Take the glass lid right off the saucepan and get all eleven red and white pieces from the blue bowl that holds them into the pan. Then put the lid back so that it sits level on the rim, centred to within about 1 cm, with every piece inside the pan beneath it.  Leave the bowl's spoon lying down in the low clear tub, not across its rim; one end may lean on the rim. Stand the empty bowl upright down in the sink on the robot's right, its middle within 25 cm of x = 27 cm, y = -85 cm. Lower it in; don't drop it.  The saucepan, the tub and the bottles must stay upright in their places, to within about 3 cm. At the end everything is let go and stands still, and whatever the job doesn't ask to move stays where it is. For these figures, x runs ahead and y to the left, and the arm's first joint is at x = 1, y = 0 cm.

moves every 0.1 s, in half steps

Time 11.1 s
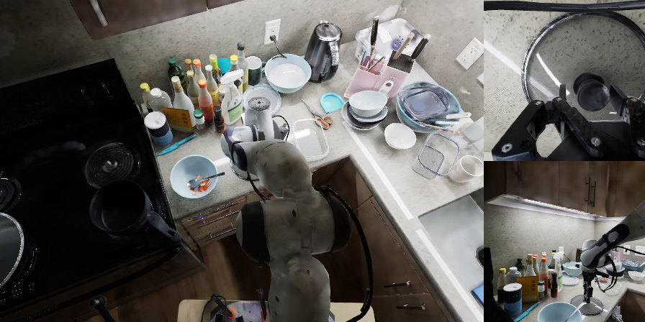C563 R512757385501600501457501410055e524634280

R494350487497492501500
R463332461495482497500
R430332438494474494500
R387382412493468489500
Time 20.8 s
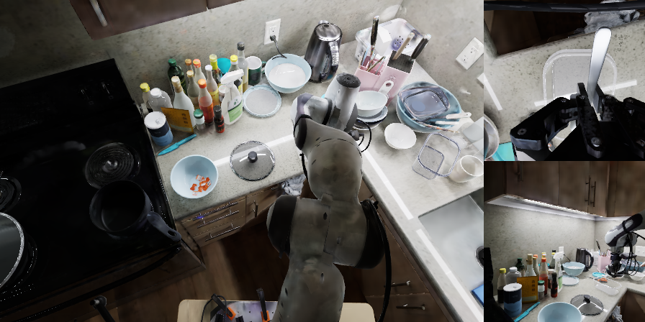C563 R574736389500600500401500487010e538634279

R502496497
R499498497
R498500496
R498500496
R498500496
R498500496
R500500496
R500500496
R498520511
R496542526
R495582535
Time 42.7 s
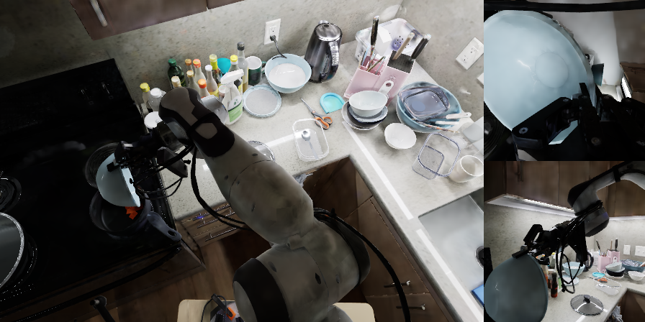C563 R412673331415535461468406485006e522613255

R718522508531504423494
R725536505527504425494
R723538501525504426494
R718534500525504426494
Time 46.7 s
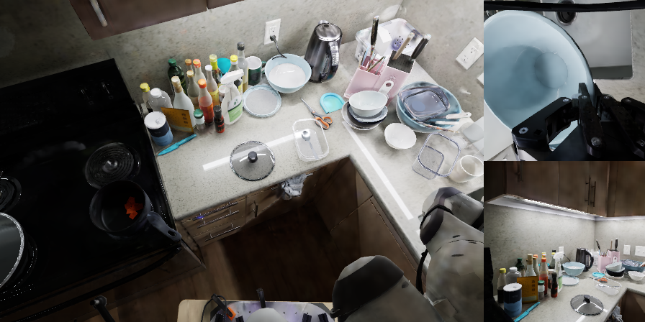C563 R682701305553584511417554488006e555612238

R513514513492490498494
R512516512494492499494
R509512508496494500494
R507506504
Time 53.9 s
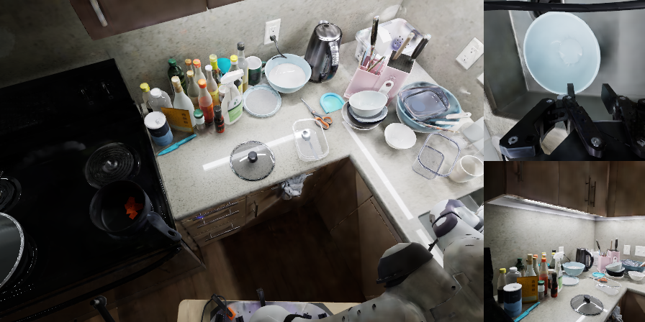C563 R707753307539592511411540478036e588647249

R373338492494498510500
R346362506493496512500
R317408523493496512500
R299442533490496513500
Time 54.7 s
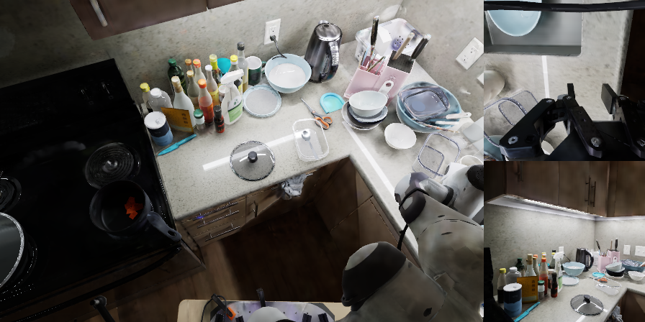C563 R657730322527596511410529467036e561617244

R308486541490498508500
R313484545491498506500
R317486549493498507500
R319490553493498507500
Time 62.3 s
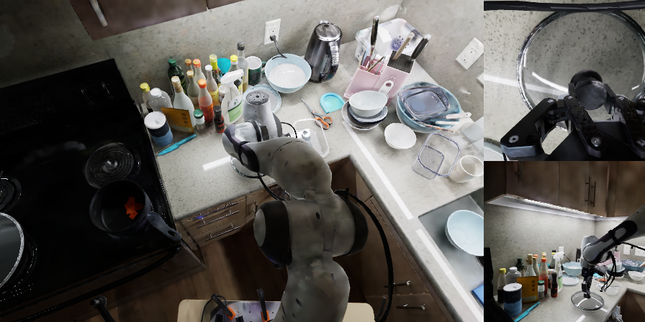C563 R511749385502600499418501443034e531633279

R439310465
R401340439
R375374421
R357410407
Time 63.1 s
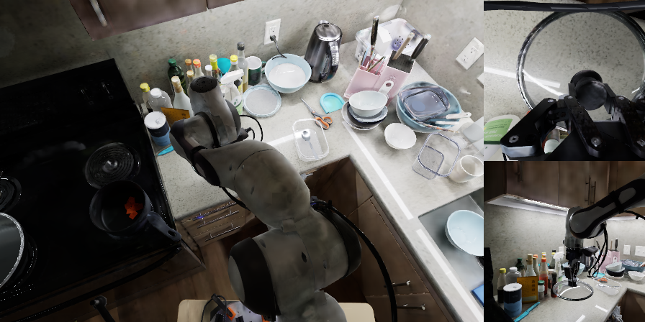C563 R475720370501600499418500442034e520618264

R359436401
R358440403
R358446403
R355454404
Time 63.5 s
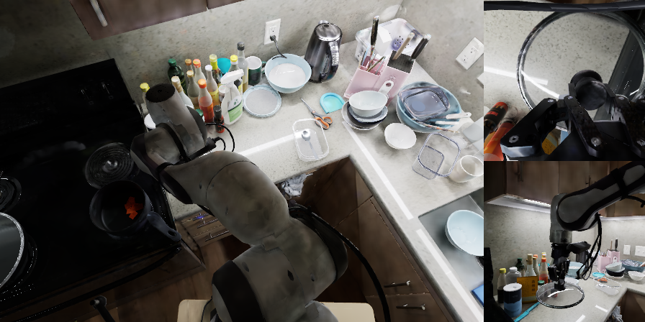C563 R449712355501600499418501442034e513615258

R354460405
R352466409
R350468415
R349472421
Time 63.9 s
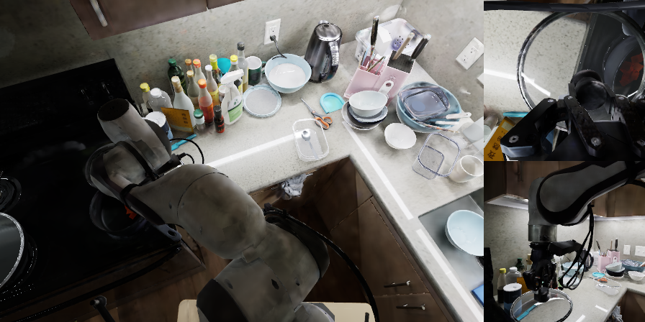C563 R426709340501600499418500443034e507615255

R346480426
R344488430
R343494434
R364494447
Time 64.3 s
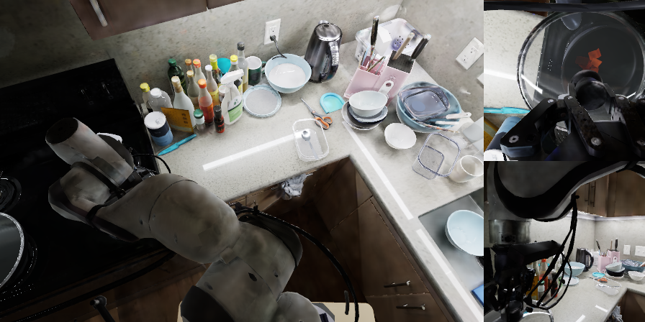C563 R404708328502600500418502443034e500618257

R386494460
R429492482
R461488499
R483486508
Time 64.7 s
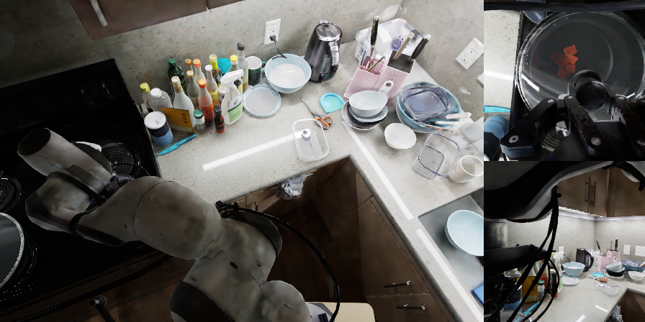C563 R393709323501600500418501443034e494622259

R492484509
R494484506
R495484504
R496486502
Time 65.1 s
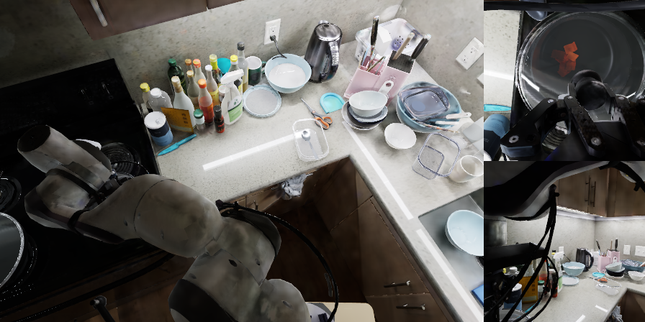C563 R393708324501600500417501444034e494622260

R496492500
R498496496
hold
hold
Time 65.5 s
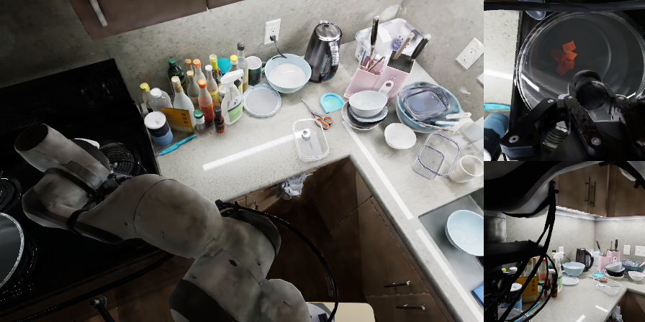C563 R392707324500600500418500443034e494622260

hold
hold
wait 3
R500524500
R502546501
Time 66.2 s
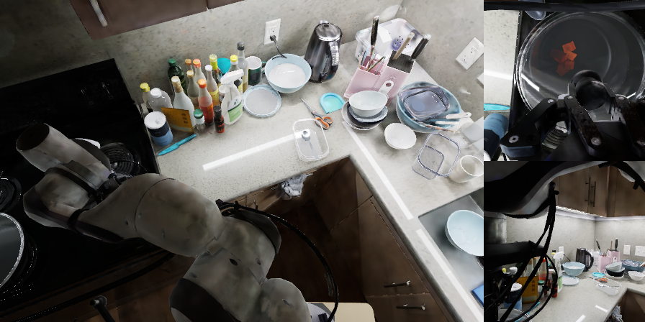C563 R393708324501600499418500443034e494623261

R502568501
R500582504
R499572506
R499556509506502501490
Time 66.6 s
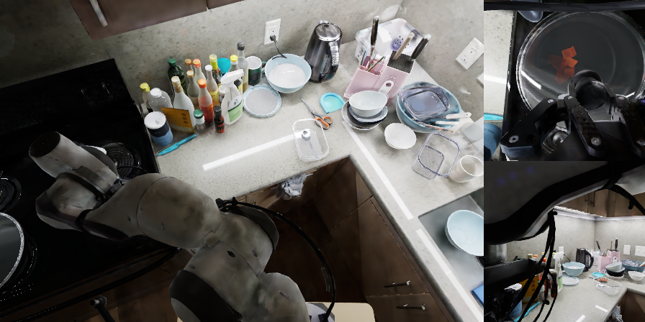C563 R393718323501600497418499442034e493625263

R499540509506502501490
R500530507508502502490
R499520506508504502490
R499512506506504501490
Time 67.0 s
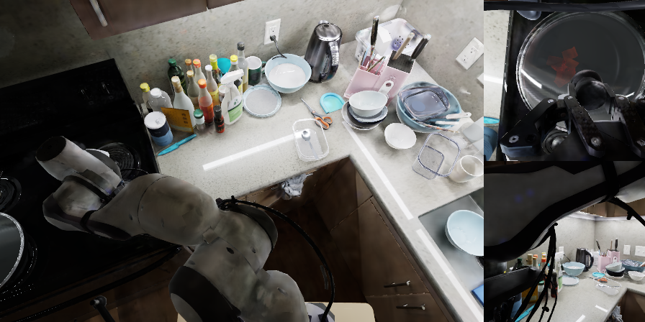C563 R393722323501600497419499442034e493626264

R500508504506504501490
R499506506506504501490
R499506506506504501490
R499506506506504501490
R501504506506504501490
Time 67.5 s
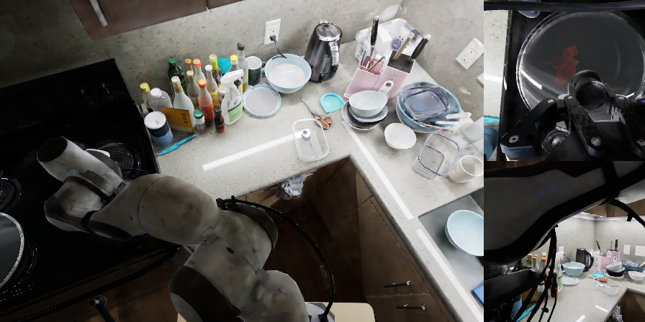C563 R392723324500600498418499442034e493626264

R502504501
R504502498
R505500496
R505500496
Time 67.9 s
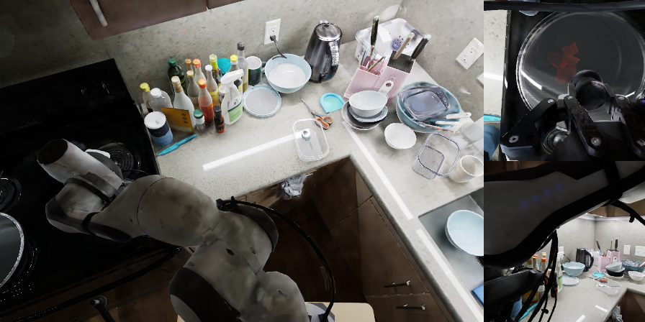C563 R392723324499600500418499443034e493625264

R505502496
R504502498
R504502498
hold
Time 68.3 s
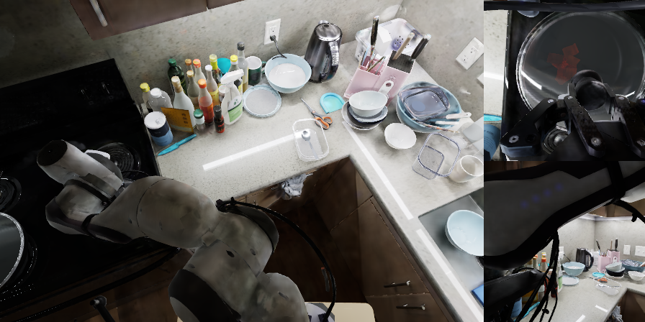C563 R392723324500600500418500443034e493625263

hold
R503502499498500499538
R503500499498500499538
R503500499498500499538
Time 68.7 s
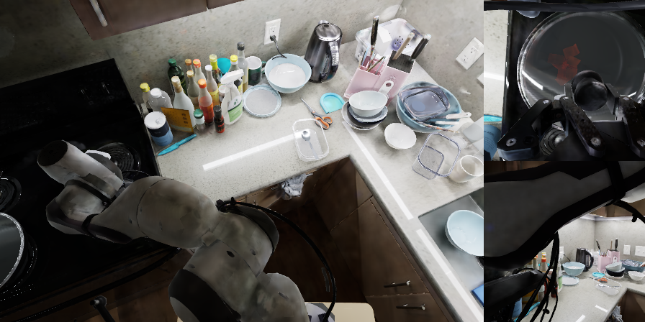C563 R393723324500600500417500444046e493625263

R500498500498500499530
R498468499498500499522
R499440497498500499513
R506388490
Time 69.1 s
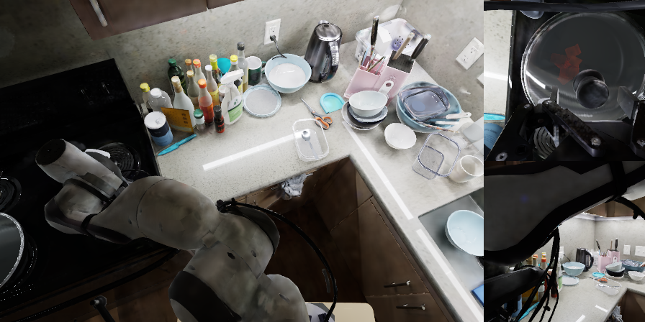C563 R394720325501600501417501444073e494624262

R510348480
R514346473
R518362471496496502500
R515414479493496503500
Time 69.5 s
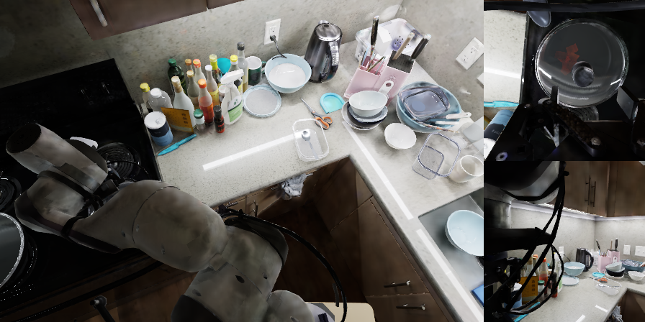C563 R396699322501600503416503445073e496618255

R508458486493494503500
R501490494492494502500
R498504496492494502500
R498506496492496502500
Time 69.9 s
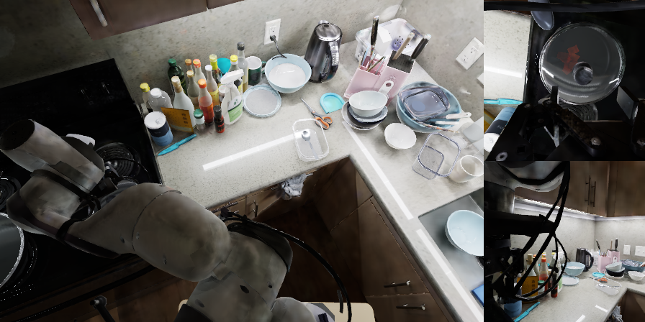C563 R397695321502600503417503445073e497616253

R495504497492496502500
R495504497493496503500
R494500499495498504500
R493498500
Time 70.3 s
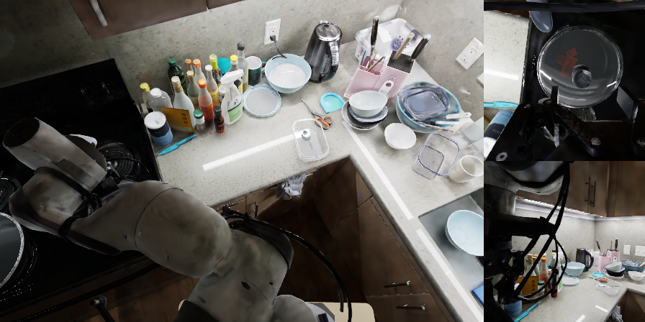C563 R397696320501600500418501443073e498617254

R493496503
R493496503
R494496501
R497498501
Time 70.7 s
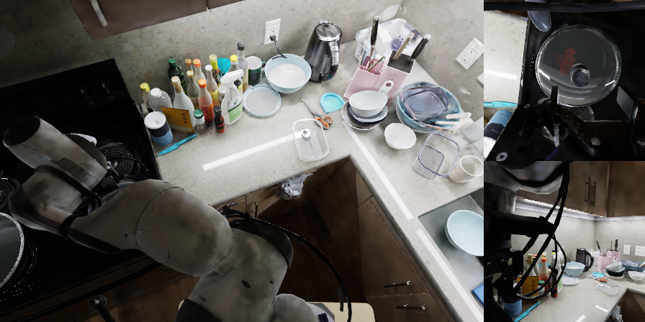C563 R396695320500600500418500443073e498617254

hold
hold
hold
hold
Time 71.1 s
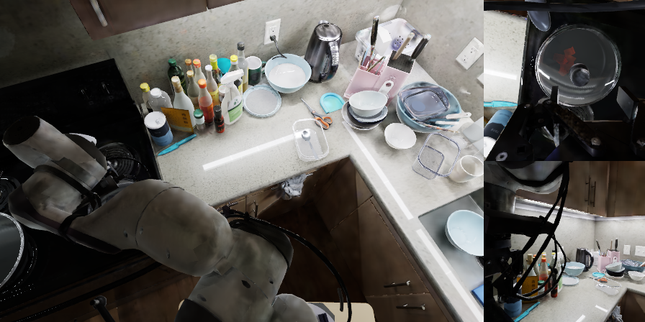C563 R396695320500600500418500443073e498617254

hold
hold
hold
hold
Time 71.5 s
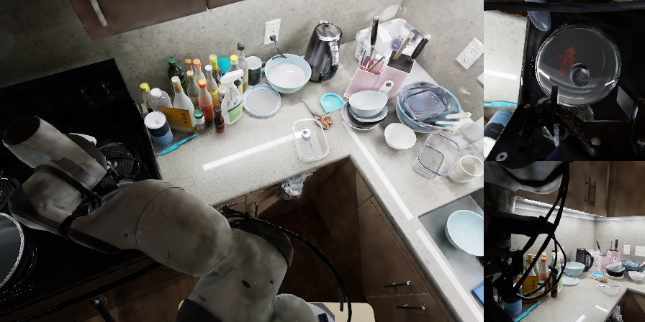C563 R396695320500600500418500443073e498617254

hold
hold
hold
hold
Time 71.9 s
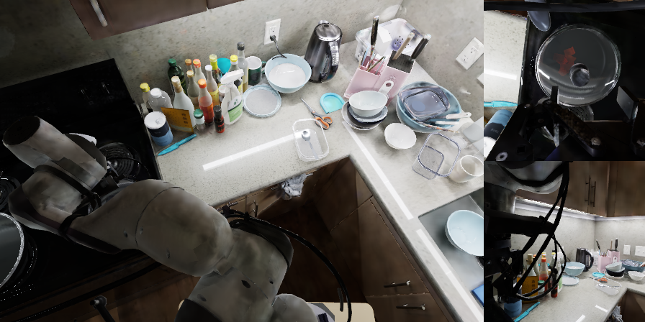C563 R396695320500600500418500443073e498617254

done
